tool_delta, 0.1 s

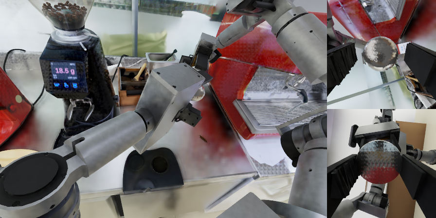R 114 216 338, -25 -9 -96, -12 99 -7, 57. L 97 208 270, 62 21 76, -26 96 -5, 72. Base. Head -30 48. Camera 574, 10 71 70, 99 -14 0

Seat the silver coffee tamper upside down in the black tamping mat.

R500500500500500500458 L500500500500500500460 B500500500 E500500
